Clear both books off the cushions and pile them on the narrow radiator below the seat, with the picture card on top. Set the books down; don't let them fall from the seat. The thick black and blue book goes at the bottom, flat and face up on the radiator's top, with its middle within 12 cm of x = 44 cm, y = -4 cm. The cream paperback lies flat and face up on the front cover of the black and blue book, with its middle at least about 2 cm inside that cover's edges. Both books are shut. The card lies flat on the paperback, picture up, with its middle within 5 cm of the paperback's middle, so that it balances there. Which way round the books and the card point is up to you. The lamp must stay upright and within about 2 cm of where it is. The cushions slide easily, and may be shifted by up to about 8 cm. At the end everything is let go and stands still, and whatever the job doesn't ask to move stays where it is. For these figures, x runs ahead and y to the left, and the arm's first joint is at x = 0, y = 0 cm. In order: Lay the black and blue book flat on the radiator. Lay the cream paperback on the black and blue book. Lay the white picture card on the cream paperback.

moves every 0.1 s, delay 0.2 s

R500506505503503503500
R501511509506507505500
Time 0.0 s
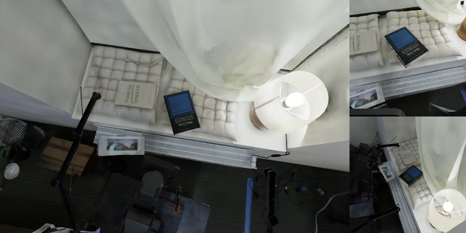C576 R489694251525567570594499467073

R500523512508512510500
R498540509507515514500
R499548509506517517500
R499548508507518518500
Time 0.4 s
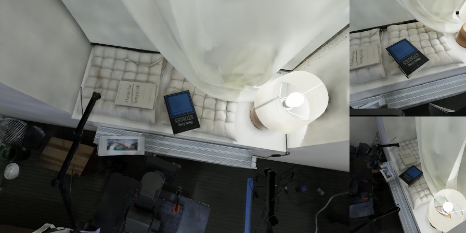C576 R490693258528557578591509461073

R499546508508519519500
R499549507508519519500
R499552506507519520500
R499555506506518520500
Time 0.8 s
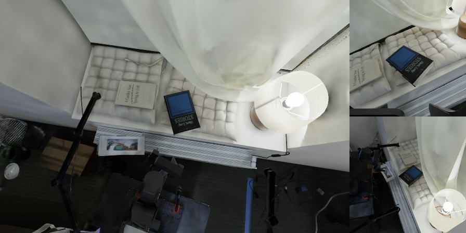C576 R491701264533547582581530450073

R498557505506518521500
R498556504507517521500
R498555501507517521500
R498555499507517521500
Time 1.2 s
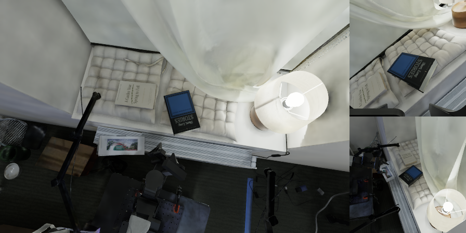C576 R492709270540538583566551445073

R497554498507517521500
R498554496507517521500
R498553494508517521500
R499552492508517521500
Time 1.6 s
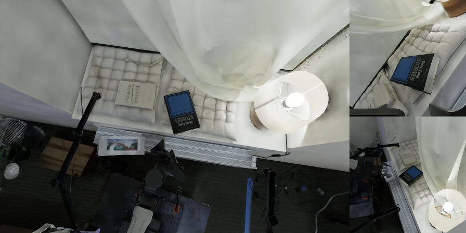C576 R492717273546531583547571447073

R499552490508516521500
R500550489508516521500
R499550487508516521500
R499548486509516521500
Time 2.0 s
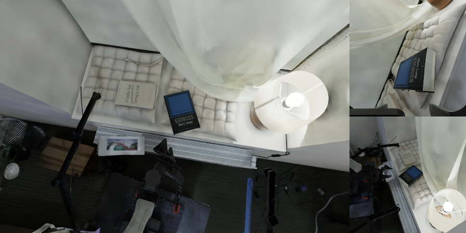C576 R493726275553525581526586457073

R500547485509516520500
R501546484509516520500
R503543487508514518500
R504540489508513517500
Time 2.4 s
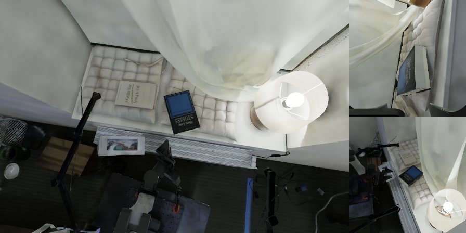C576 R493734275559521578505596471073

R506535496505510513500
R506528504504507509500
R506519510504504505500
R504515506502503503500
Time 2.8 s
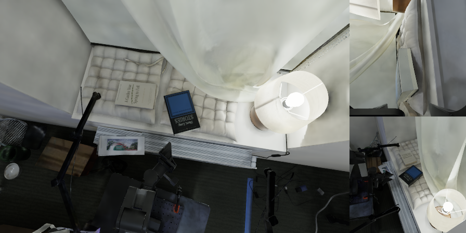C576 R494742275564521574490598480073

R503515503
R503514502498501501500
R503513503
R503517502497500501500
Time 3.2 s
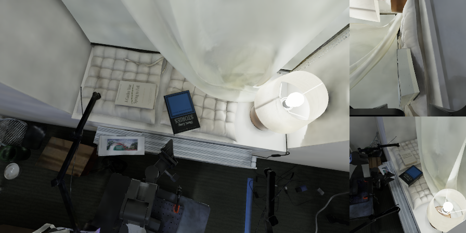C576 R496742280565518574489598486073

R502516503497500500500
R502516503496499500500
R502515502496499500500
R501515499496499500500
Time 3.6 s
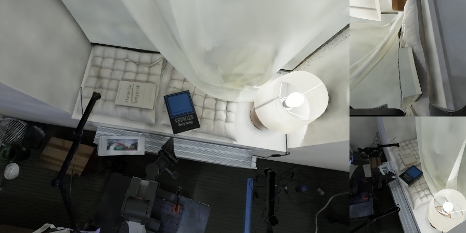C576 R496742282565516574489599488073

R502518496495500500500
R501518494494500501500
R502516494495500500500
R502515494495500500500
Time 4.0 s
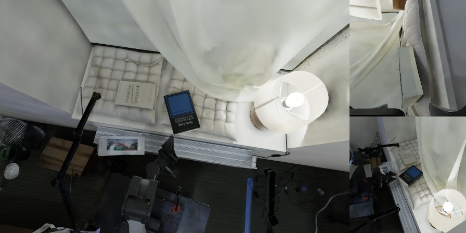C576 R496742283565516575489599488073

R502515494495500500500
R501514495496500500500
R500510496497500500500
R500506497
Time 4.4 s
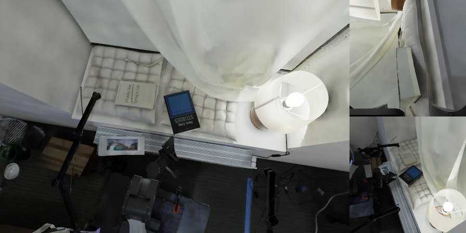C576 R497745283565518574489598486073

R500502498
R500502498
R499501498
R499502498
R499502498
R499502498
R499502498
hold
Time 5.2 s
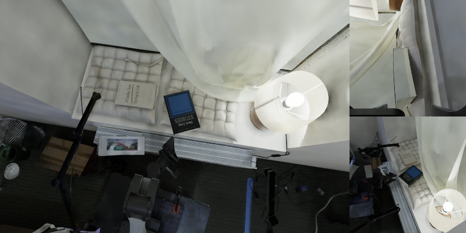C576 R497746282565519574489598485073

hold
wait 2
R503500509501499500500
R505500518502499499500
R509497526504498497500
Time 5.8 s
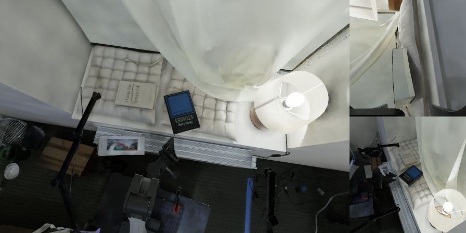C576 R497747282565519574489598484073

R510494529505498496500
R510494526504499497500
R507494522504499497500
R506493517503499498500
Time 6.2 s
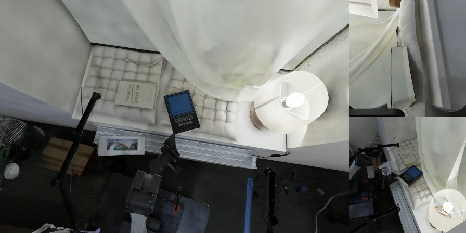C576 R499747289564516575491599487073

R506495514502499498500
R506494514502499498500
R506495515502499498500
R506495515502499498500
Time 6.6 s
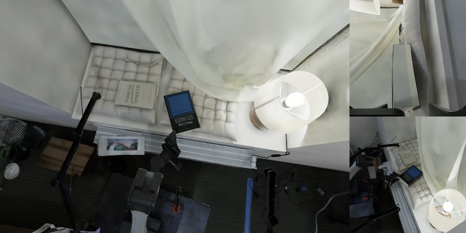C576 R500747292563513576493599489073

R506496514502499498500
R506496513
R505496510
R504496508
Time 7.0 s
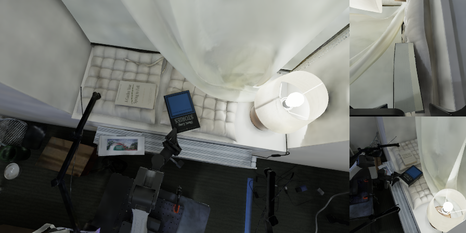C576 R500746295563511577494599491073

R504496507
R504496506
R504496506
R504496506
R503497505
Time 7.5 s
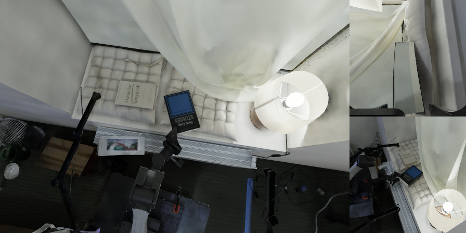C576 R501746296562511577495599491073

R502498503
hold
hold
hold
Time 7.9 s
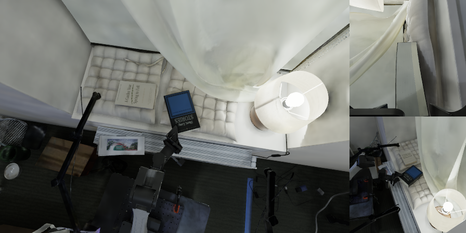C576 R501745297563510577495600492073

hold
R500500500500500500460
R500500500500500500460
R500501500500500500460
R500498500501500499460
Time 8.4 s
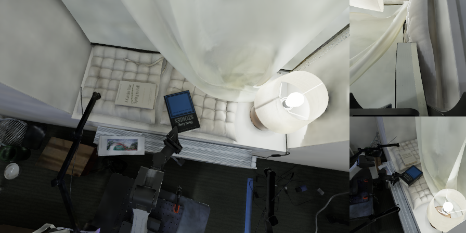C576 R502746297563510577495599491046

R500498500501500499460
R500498500501500499460
R500486500502500499490
R500474500503500498490
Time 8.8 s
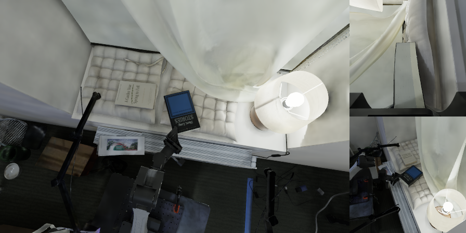C576 R502746297563510577495599491045

R500464500504500497490
R500455500505500496490
R500458500506500496490
R500464499507500497490
R500470499506500499460
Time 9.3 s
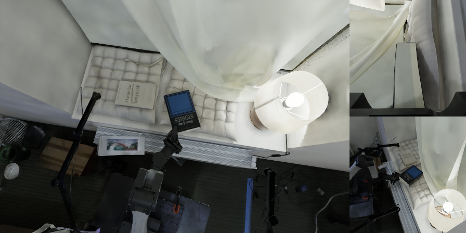C576 R502742297563509577498599490043

R500471499506500499460
R500471499507500499460
R500471499507500499490
R500473500506500500490
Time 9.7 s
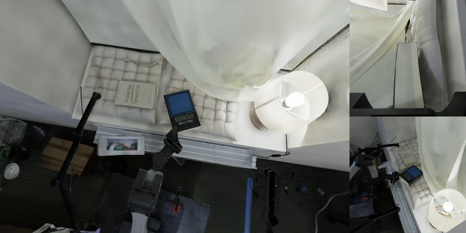C576 R502741297562509578498599490043

R500477501506500500490
R501479502507500500490
R501482503506501500490
R501484502506501500490
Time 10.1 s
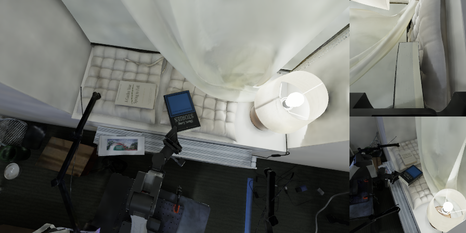C576 R501739296562509578499599489042

R502484503506501500490
R501485502506501500490
R501488502504501501490
R501493502503501501490
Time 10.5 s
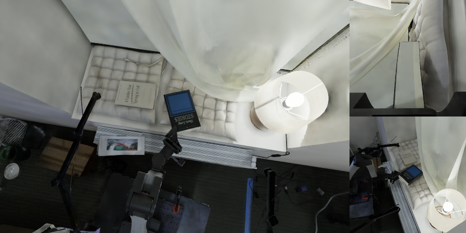C576 R501737297562507578500600492042

R501497502
hold
R500501502
R499501502
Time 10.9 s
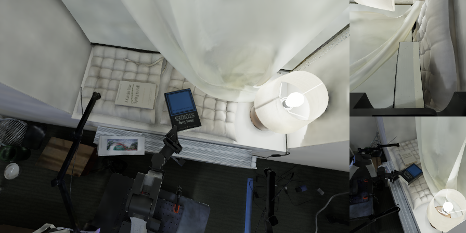C576 R501735297562505578499600494042

R499501502
R502501500500495500490
R505500497500491500490
R508499494499486499490
R507499492499483499490
R502498490499481499490
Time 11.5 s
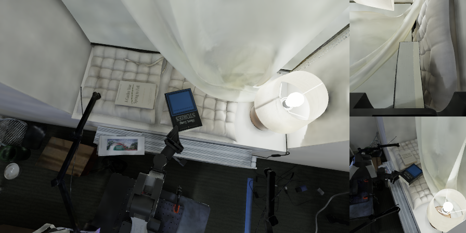C576 R504735296559505581499600495042

R497498488498479499490
R492497487497477498490
R490497486497476498490
R489498484497475498490
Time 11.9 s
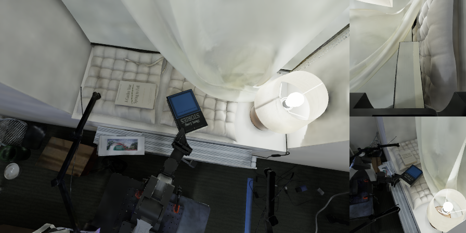C576 R510734293548505587498600495042

R488501482496475499490
R486503480495475499490
R485503479495475499490
R483502478496475499490
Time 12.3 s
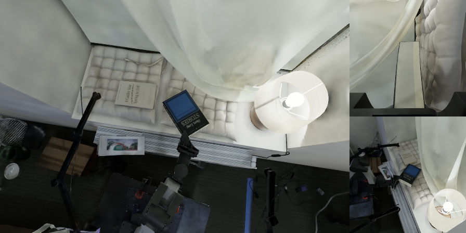C576 R512732289532506595499600494042

R483501477496475499490
R484500476497475499490
R484500475497474499490
R485499474498474499490
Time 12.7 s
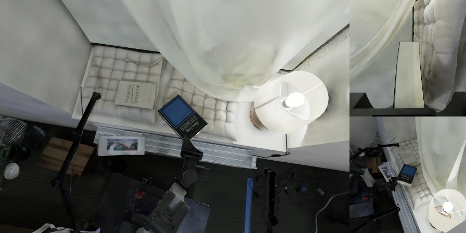C576 R512731283514509599499600491042

R485498475499474499490
R486498474500474499490
R485500472499474499490
R485506469499474500490
